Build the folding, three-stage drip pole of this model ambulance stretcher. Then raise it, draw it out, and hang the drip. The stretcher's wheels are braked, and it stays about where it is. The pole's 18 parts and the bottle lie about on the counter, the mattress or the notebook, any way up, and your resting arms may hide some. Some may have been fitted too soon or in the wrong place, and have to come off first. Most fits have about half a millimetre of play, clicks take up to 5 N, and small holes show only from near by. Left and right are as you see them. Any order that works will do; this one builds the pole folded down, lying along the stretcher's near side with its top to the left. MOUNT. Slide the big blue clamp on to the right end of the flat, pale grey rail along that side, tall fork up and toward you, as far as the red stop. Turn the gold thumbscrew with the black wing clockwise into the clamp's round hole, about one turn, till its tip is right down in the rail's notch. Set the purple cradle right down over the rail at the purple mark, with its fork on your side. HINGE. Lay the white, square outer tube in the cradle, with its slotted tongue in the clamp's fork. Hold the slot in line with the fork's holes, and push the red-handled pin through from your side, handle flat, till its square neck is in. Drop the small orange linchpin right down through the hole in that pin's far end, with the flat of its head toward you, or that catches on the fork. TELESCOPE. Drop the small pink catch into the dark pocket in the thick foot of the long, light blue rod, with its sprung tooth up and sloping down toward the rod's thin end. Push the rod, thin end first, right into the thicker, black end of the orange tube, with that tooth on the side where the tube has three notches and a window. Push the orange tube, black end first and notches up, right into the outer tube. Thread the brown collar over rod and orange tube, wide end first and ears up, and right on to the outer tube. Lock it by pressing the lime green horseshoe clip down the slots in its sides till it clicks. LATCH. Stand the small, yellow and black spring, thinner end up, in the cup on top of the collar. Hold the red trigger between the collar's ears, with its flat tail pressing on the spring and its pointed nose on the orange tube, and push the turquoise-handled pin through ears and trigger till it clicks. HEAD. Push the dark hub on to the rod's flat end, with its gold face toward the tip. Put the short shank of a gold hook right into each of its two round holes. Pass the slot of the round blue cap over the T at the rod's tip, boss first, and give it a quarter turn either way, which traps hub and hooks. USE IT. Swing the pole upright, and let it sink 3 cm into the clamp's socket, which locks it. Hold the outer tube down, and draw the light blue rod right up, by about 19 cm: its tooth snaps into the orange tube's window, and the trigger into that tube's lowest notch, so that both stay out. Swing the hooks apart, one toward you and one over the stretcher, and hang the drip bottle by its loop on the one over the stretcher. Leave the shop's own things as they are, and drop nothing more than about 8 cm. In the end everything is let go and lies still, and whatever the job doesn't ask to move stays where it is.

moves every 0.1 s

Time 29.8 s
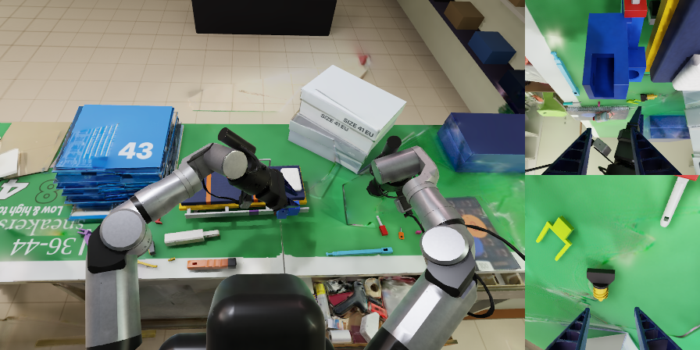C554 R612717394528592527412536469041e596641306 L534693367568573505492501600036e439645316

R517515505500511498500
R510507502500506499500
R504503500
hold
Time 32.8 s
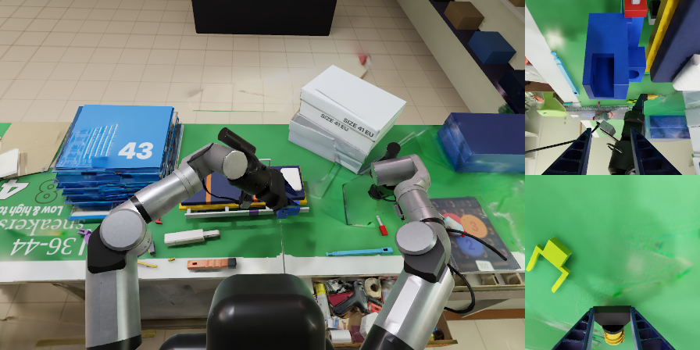C554 R619729398531592525410536476034e591651312 L534693367568573505492501600036e438645316

hold
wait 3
R500488500501499499490 L499496498508506499500
R499476500502499498490 L498491495516512499500
R499474500504498495490 L498487491521516499500
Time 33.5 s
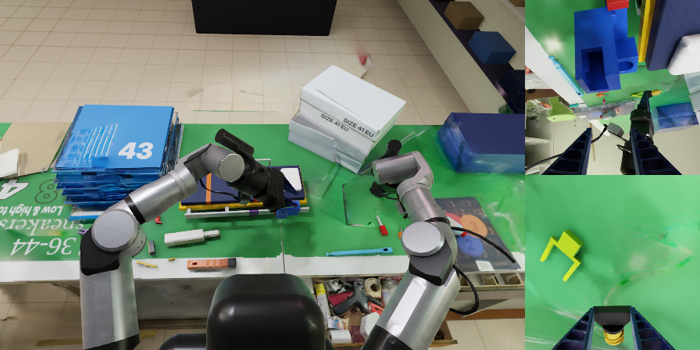C554 R619725398532591526411538476034e592648311 L533691367569572508500489599036e436644315

R497481500505496492490 L498486489524519498500
R494483499507494489490 L497488489526520498500
R492482499508493487490 L497491489526520498500
R488477497510490481490 L498492488526521498500
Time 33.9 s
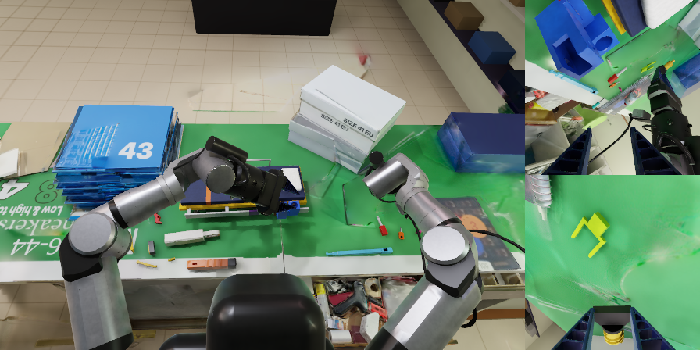C554 R618714398546579540422558476034e597639304 L532685362574566515530449580036e426645313

R485472496513488475490 L498493488525520498500
R477470493512486472490 L497495489525520498500
R474470491511485471490 L497497489526520498500
R469471490509484470490 L497500490525519498500
